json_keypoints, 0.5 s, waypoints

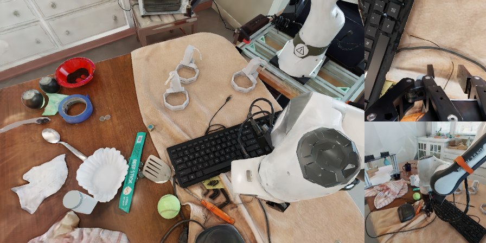R 563 196 74, -9 1 -100, 0 100 1, 36. Camera 772 128 638, -32 -34 -88, -74 67 1
{"arm": {"points": [573.3, 194.6, 193.8, 562.9, 168.0, 73.9, 563.2, 223.9, 74.5]}}

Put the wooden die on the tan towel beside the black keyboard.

{"arm": {"points": [602.5, 30.6, 209.9, 599.6, 2.5, 90.0, 596.6, 58.2, 90.0]}}
